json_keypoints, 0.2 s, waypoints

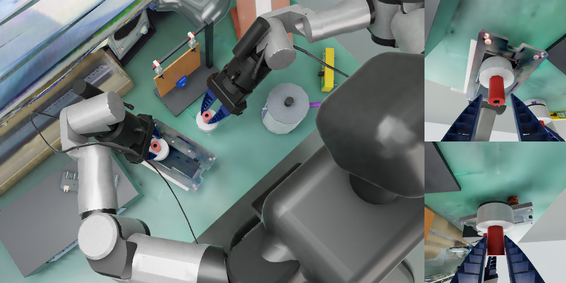R 334 42 170, 3 64 -77, -100 7 1, 26. L 368 193 152, -28 -22 -93, 62 -78 0, 43. Camera 124 212 1202, 14 -13 -98, -67 -74 0
{"right": {"points": [329.8, -35.2, 261.6, 356.7, 40.3, 169.4, 310.9, 43.4, 170.0]}, "left": {"points": [401.6, 220.1, 264.1, 387.9, 168.2, 152.2, 348.4, 217.9, 152.0]}}

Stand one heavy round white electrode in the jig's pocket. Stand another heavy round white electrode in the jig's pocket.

{"right": {"points": [323.9, 3.8, 271.8, 336.6, 80.2, 179.6, 316.6, 81.2, 179.9]}, "left": {"points": [406.7, 225.6, 292.5, 393.5, 173.8, 180.4, 353.9, 223.8, 180.1]}}
